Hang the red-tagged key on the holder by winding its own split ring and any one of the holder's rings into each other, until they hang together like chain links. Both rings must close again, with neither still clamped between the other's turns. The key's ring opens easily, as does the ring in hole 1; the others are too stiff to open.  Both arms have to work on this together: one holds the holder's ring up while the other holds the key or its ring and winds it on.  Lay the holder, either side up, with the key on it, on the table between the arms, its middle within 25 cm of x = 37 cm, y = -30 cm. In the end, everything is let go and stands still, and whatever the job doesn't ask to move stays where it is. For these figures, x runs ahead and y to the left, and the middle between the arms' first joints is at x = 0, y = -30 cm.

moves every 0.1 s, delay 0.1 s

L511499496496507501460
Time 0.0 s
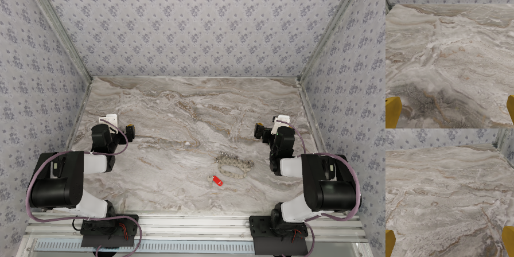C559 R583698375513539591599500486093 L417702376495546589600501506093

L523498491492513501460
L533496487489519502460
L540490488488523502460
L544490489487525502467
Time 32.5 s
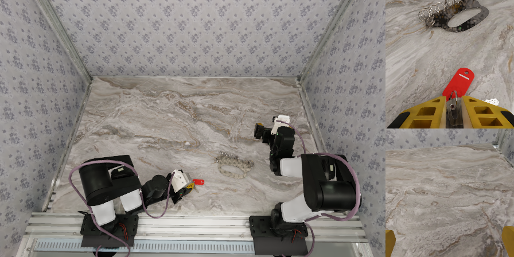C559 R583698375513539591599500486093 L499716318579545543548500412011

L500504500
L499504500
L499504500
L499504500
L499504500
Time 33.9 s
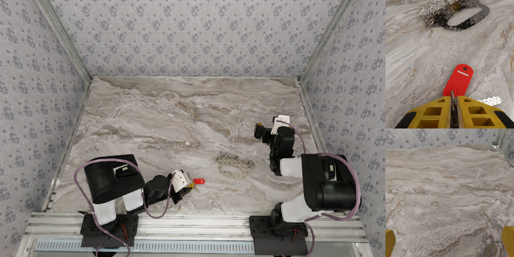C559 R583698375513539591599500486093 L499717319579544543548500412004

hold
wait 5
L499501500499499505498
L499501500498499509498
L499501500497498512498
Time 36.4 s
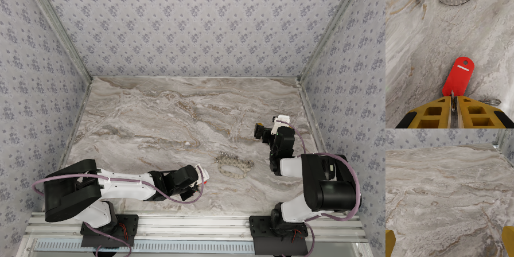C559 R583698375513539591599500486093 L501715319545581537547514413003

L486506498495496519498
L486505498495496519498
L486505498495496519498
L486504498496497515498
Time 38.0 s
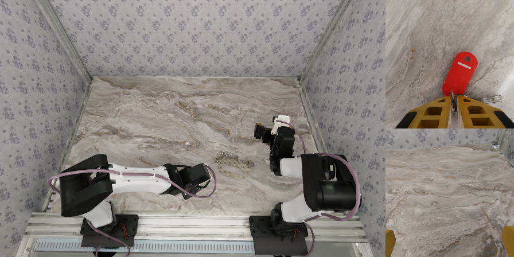C559 R583698375513539591599500486093 L498717318521592533547520414003

hold
hold
hold
L501501500
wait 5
L501501501
hold
L501502500
L500502500
L499503500
L499503500
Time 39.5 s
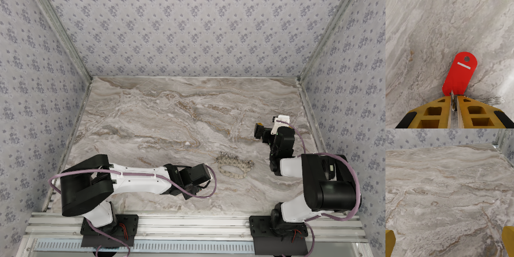C559 R583698375513539591599500486093 L498717318521592534547520414003

L498503499
L498503499
L497503499
L497503499
L497503499
L497503499
L497503499
L497503499
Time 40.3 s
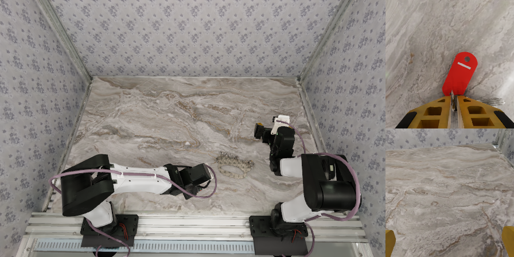C559 R583698375513539591599500486093 L499717318522591534547520414003

L496503499
L496503498
L496503498
L496503498
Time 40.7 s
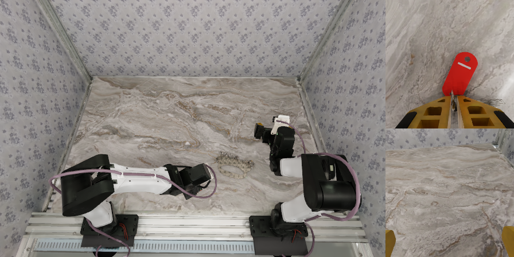C559 R583698375513539591599500486093 L499717319523591534547520414003

L496503498
L496503498
L496503498
L496502498499501502514
L496501498499501502509
L497496497499501502506
L500490497
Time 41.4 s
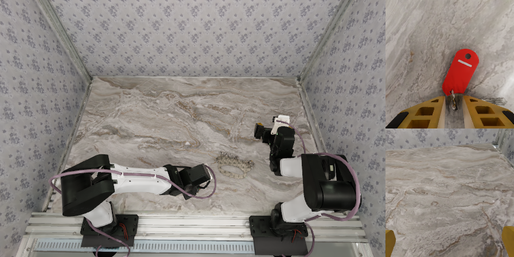C559 R583698375513539591599500486093 L498718319522591534547521414013

L500487497502501498500
L499485497505501496500
L499486496508502493500
L501486499510501491500
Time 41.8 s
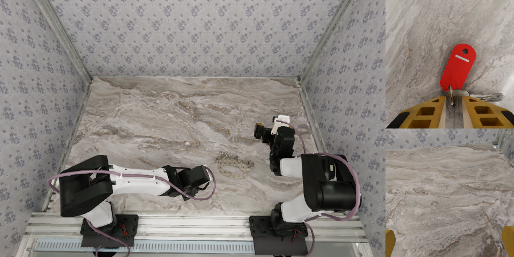C559 R583698375513539591599500486093 L497718317522591535546522414012

L506485503512501489500
L511484506513500487500
L511484506514500486500
L511484506514500486500
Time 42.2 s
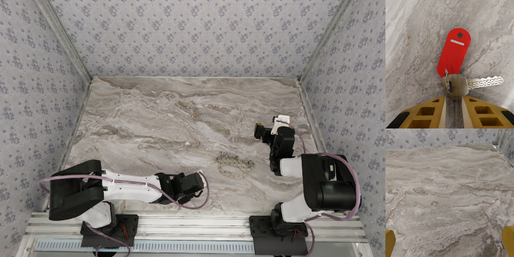C559 R583698375513539591599500486093 L494719315526587541545527415012

L510485505513501486500
L510486505513501486500
L510486505513501487500
L509487505513501487500
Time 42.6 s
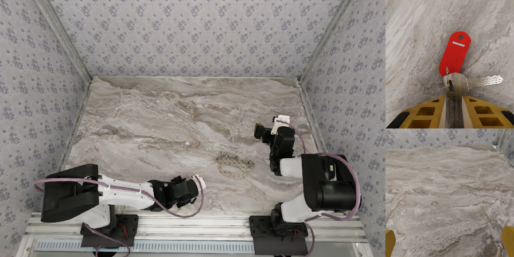C559 R583698375513539591599500486093 L494718315535579550547531418012

L509488504513501488500
L508488504512501488500
L508489504509501491500
L508489504506501494500
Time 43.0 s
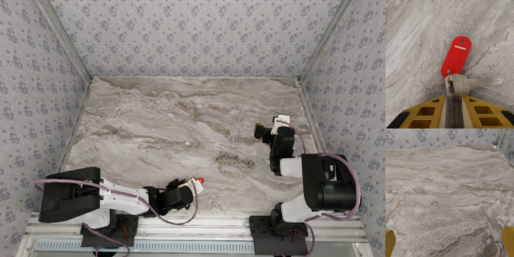C559 R583698375513539591599500486093 L494718315542570557550535421012

L508489504505501496500
L508489504504501496500
L508489504504500496500
L508489504504500496500
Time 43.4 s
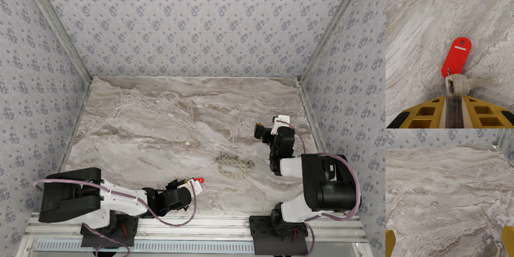C559 R583698375513539591599500486093 L494718315543569558550535421012

L508490504504500496500
L509490503503500496500
L508492502502500496500
L506494501
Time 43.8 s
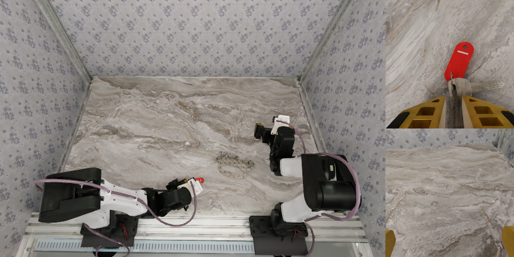C559 R583698375513539591599500486093 L495717316544567560550537422012

L505495501
L504497501
L503497500
L503498500
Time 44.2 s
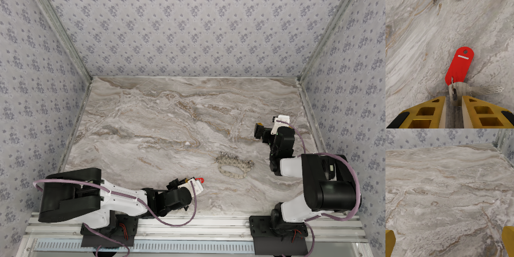C559 R583698375513539591599500486093 L496716316545566560551537422012

L502498500
L502498500
L502498500
L502498500
L502498500
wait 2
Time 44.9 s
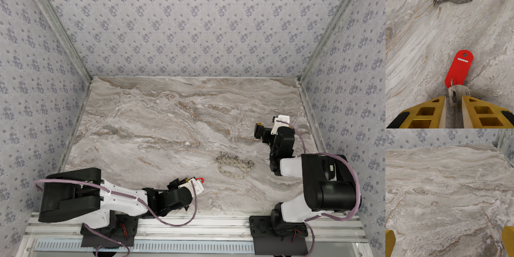C559 R583698375513539591599500486093 L497715316546565561551537422012

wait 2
L500501501499501499500
L500502502499501498500
L501502503499501496500
L501503502499502495500
L499506503498503495500
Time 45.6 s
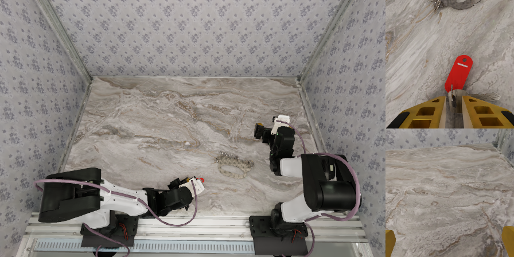C559 R583698375513539591599500486093 L498714317548563561552535422012

L496510502498503496500
L496511502497503497500
L498510501497503496500
L498508501498503497500
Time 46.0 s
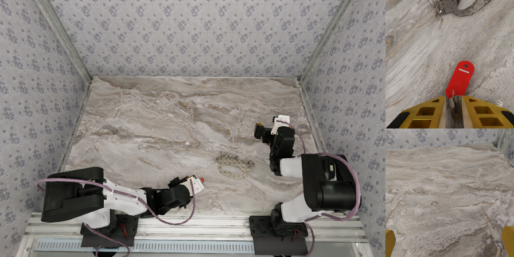C559 R583698375513539591599500486093 L499714318552561560553532422012

L496509499498503499500
L495509498498502500500
L494509499
L493509499498502501500
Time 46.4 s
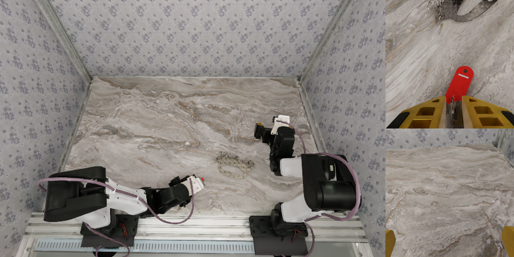C559 R583698375513539591599500486093 L500714318554559560553531421012

L494509499498501502500
L497505499
hold
hold
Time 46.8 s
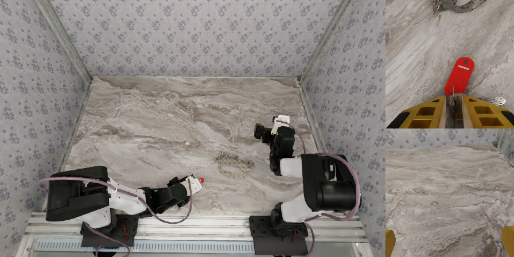C559 R583698375513539591599500486093 L498716318554561558552530420012

hold
hold
hold
L499500500500500500489
L499500500500500500489
